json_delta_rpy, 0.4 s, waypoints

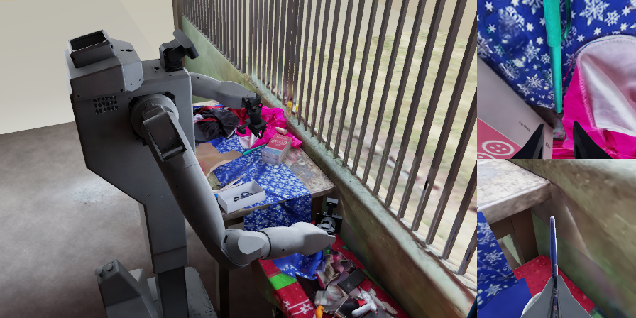R 647 -268 185, 62 71 -33, 75 -66 -1, 3. L 576 306 266, 20 4 -98, -21 98 0, 24. Camera -240 -1430 1437, 31 76 -56, 93 -38 0

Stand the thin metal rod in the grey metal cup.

{"right": {"position": {"x": 0.4, "y": 2.1, "z": -25.3}, "rotation": {"roll": -0.2, "pitch": -0.6, "yaw": 0.7}, "grip": 0.00}}
